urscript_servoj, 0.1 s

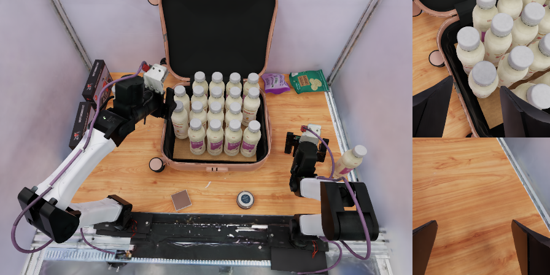R joints 4 77 13 49 23 -6, 339 -349 92, 92 -32 -24, -27 -94 20, 87. L joints -24 65 67 -26 0 1, 333 165 301, 84 -36 -41, -40 -92 0, 56. Camera -189 -25 961, 51 6 -86, 10 -100 -2
servoj([0.0750, 1.3446, 0.2231, 0.8638, 0.3963, -0.1105]) # right
rq_move(0) # right
servoj([-0.4128, 1.1307, 1.1665, -0.4468, -0.0051, 0.0092]) # left
rq_move(90) # left

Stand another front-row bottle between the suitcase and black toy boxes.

servoj([-0.6160, 1.1274, 1.1465, -0.5168, -0.0122, 0.0111]) # left
rq_move(89) # left
